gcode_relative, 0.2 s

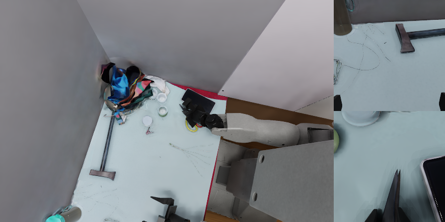R 419 -228 14, 64 -29 -71, -42 -91 0, 17. L 441 232 146, 92 -3 -38, -3 -100 1, 89. Camera 428 52 966, 8 -25 -96, -95 -30 0

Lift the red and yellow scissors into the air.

T1 G91 G1 X0.7 Y-1.9 Z0.4 A-0.1 B0.0 C-0.3 S0.0
T2 G91 G1 X0.0 Y0.0 Z0.0 A0.0 B0.0 C0.0 S88.9
